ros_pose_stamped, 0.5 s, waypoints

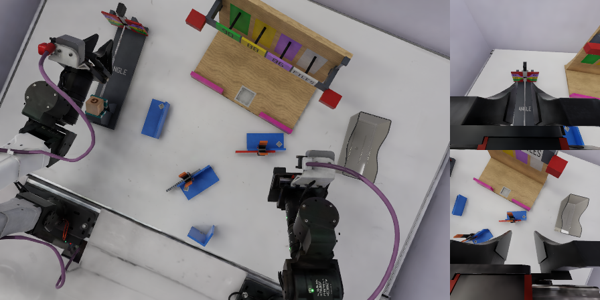R 323 -177 179, 73 28 -62, 36 -93 0, 53. L 423 311 149, 99 9 -9, 9 -100 0, 33. Camera 288 -41 865, 3 1 -100, 39 -92 0
right_pose: {position: {x: 0.3227, y: -0.1769, z: 0.1789}, orientation: {x: -0.884, y: -0.165, z: -0.430, w: 0.080}}
right_gripper: {position: 0.0534}
left_pose: {position: {x: 0.4233, y: 0.3111, z: 0.1490}, orientation: {x: -0.738, y: -0.032, z: -0.673, w: 0.030}}
left_gripper: {position: 0.0331}

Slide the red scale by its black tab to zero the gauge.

right_pose: {position: {x: 0.3226, y: -0.1770, z: 0.1792}, orientation: {x: -0.884, y: -0.166, z: -0.430, w: 0.079}}
right_gripper: {position: 0.0542}
left_pose: {position: {x: 0.5051, y: 0.3163, z: 0.1477}, orientation: {x: -0.764, y: -0.032, z: -0.644, w: 0.027}}
left_gripper: {position: 0.0319}
